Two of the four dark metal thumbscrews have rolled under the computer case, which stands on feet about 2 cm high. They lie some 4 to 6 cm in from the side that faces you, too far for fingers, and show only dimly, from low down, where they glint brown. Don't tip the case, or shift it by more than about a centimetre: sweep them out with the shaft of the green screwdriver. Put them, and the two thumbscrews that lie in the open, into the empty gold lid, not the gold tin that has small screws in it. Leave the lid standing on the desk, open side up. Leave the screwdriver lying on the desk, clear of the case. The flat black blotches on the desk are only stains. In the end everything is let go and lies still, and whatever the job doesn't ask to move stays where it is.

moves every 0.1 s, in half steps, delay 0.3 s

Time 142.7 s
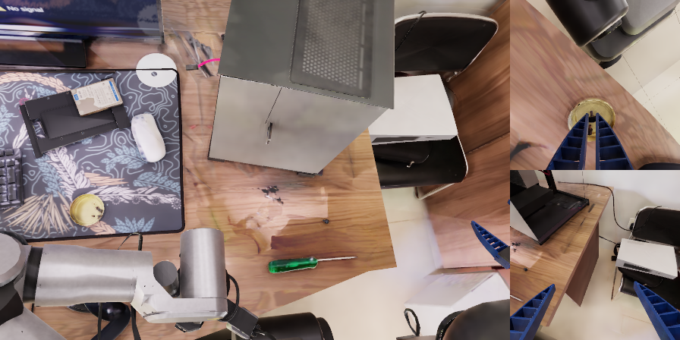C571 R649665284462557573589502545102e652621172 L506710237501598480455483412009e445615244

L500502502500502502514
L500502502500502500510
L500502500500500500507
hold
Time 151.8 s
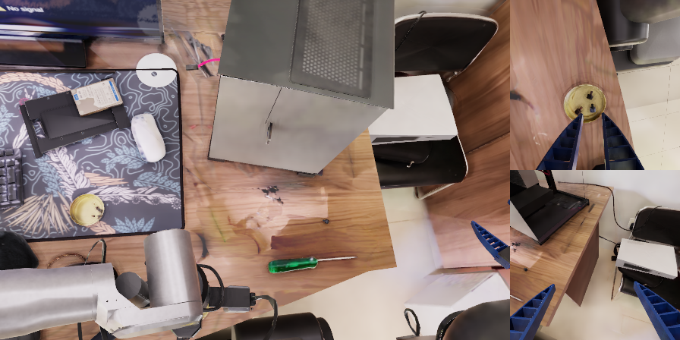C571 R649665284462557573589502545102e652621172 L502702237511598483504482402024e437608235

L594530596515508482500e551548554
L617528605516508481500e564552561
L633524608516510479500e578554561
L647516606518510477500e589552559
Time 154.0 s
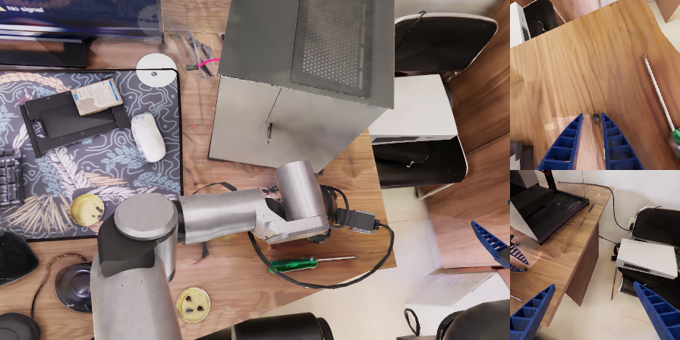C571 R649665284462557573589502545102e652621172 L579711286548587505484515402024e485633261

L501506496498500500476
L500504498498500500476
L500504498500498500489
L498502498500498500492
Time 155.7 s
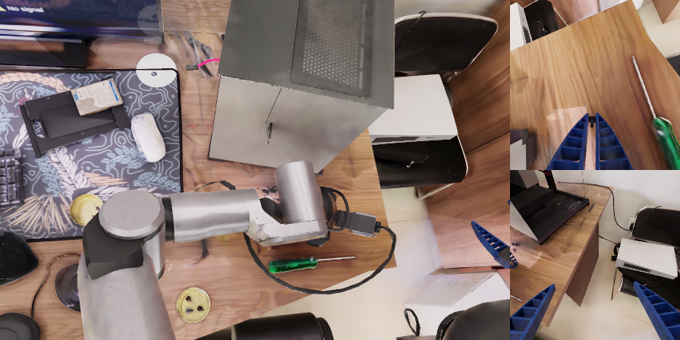C571 R649665284462557573589502545102e652621172 L576705283548588505485514402009e480631261

L368518454478482500492e396530412
L346520439479480502492e388518392
L336520419480484507492e388502376
L333516402482488511492e399484372
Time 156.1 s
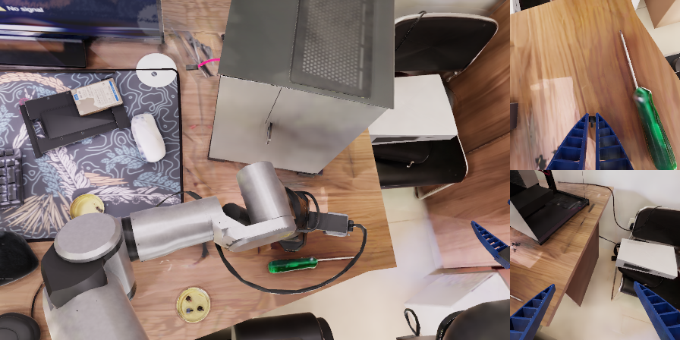C571 R649665284462557573589502545102e652621172 L560707279549587500493504400009e467635251

L341506394483492515492e413466376
L357498391483498517492e430454392
L384492400485502516492e449450411
L415490419490502512492e465456435
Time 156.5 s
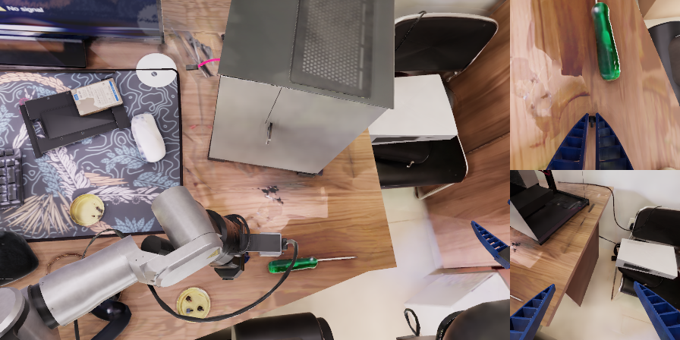C571 R649665284462557573589502545102e652621172 L526710262543590493502491400009e446634228

L452490449493502507492e481470462
L482496478e492488486
L496498497
hold
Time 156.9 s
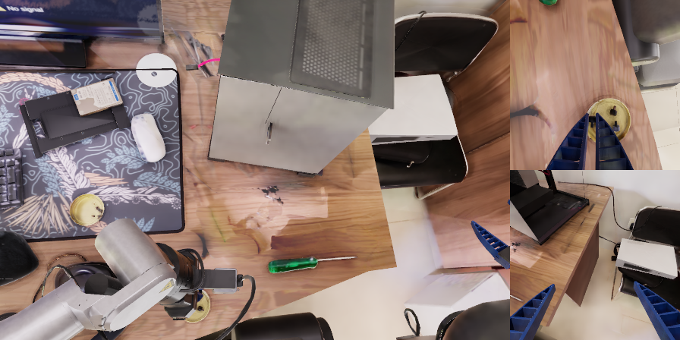C571 R649665284462557573589502545102e652621172 L504709243534593484502482402009e436626212

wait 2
L502498500
L500496500
L500504500
L500516500
L502514498
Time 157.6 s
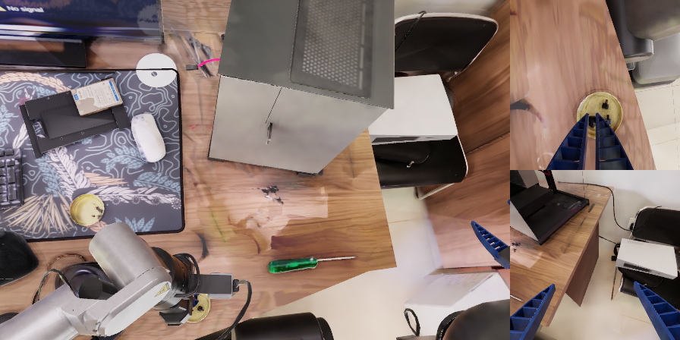C571 R649665284462557573589502545102e652621172 L503708242534593483502481402009e435625210

L502508498e499492508
L500504498500500500514e497490508
L498500502502500500510
L500500502502500500507
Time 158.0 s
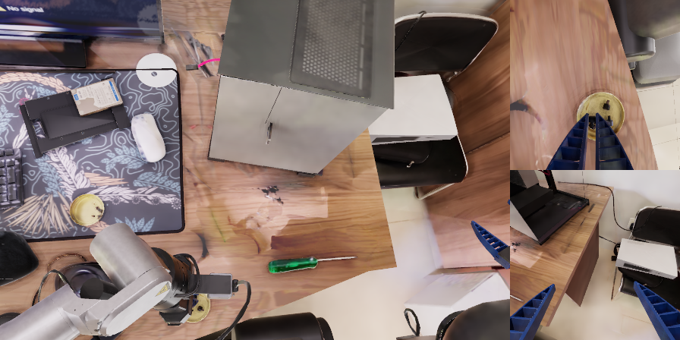C571 R649665284462557573589502545102e652621172 L503710242534593483502481402009e435625210

hold
hold
hold
L489456504500500500506
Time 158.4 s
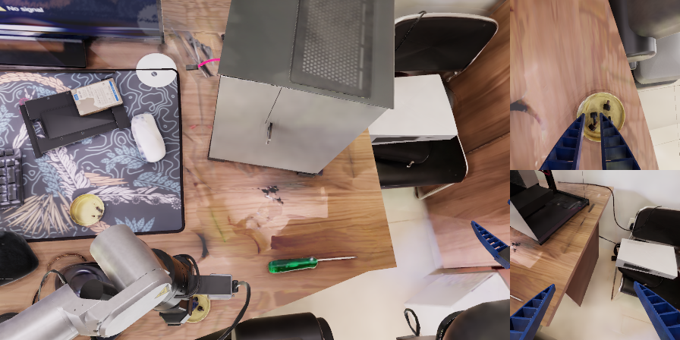C571 R649665284462557573589502545102e652621172 L503710242533593483502482402019e435623211

L476412510500500500506
L468394521502500500529
L468394519502500502527
L479438513504502503514
L492482509
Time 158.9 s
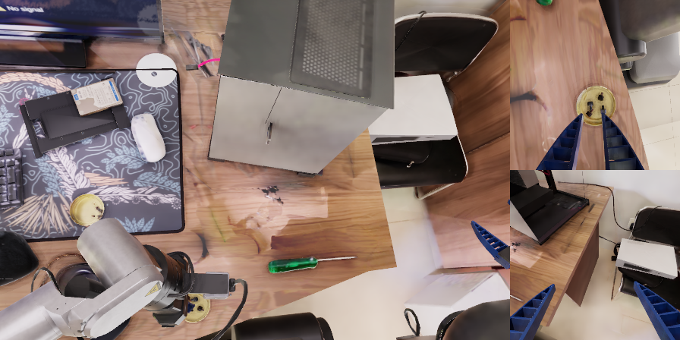C571 R649665284462557573589502545102e652621172 L500699242534592482502480402030e432616211

hold
hold
hold
hold
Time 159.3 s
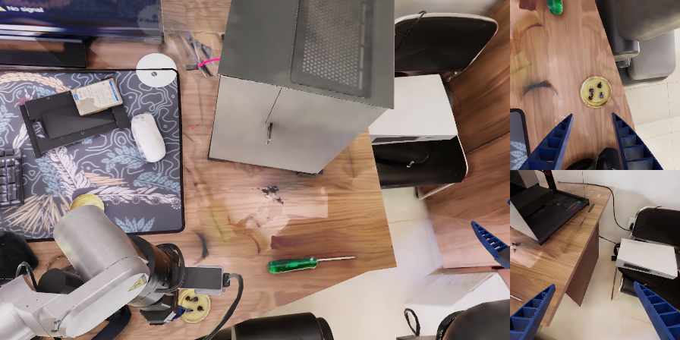C571 R649665284462557573589502545102e652621172 L497688244533593483502481402050e430605211

hold
hold
hold
hold
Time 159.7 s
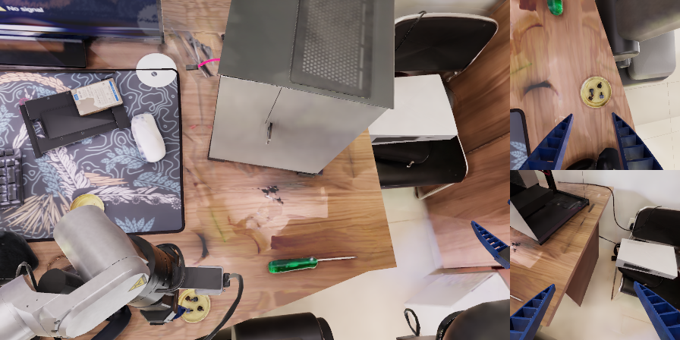C571 R649665284462557573589502545102e652621172 L497688244533593483502481402050e430605211

hold
hold
hold
hold
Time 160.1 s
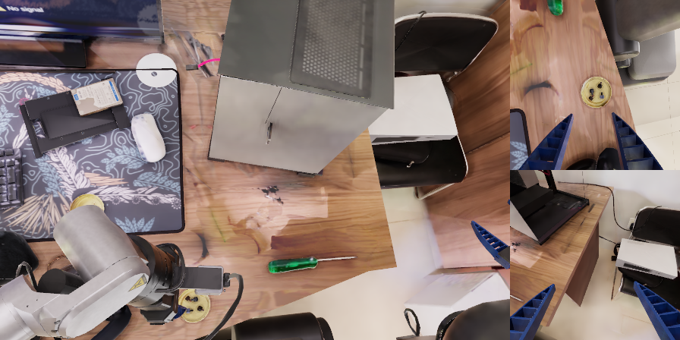C571 R649665284462557573589502545102e652621172 L497688244533593483502482402050e430605211

hold
hold
hold
hold
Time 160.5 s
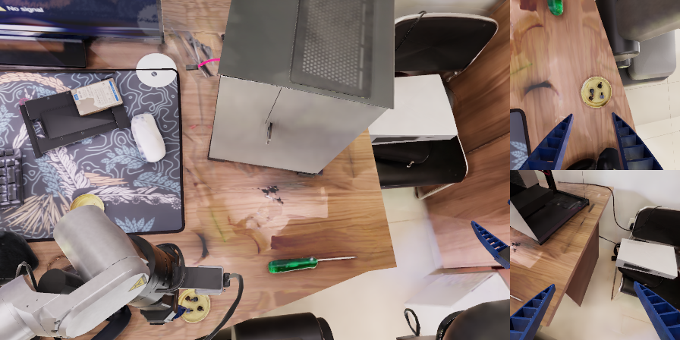C571 R649665284462557573589502545102e652621172 L497688244533593483502482402050e430605211

done
